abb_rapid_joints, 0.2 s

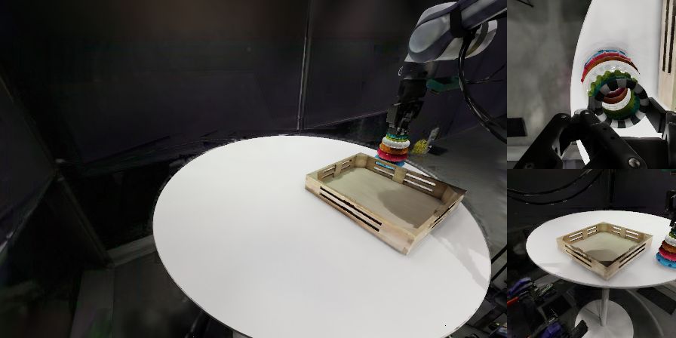R joints -19 24 -1 -97 -1 122 -14, 623 -220 134, -2 1 -100, 6 100 1, 60. Camera 283 553 379, 77 -41 -49, -49 -87 -4
MoveAbsJ [-18.8,23.8,-0.7,-97.5,-1.2,121.9,-13.9], vmax, fine, tool0;
g_MoveTo 59.9;

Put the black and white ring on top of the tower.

MoveAbsJ [-18.5,24.2,-0.9,-97.2,-2.3,122.1,-12.8], vmax, fine, tool0;
g_MoveTo 19.8;
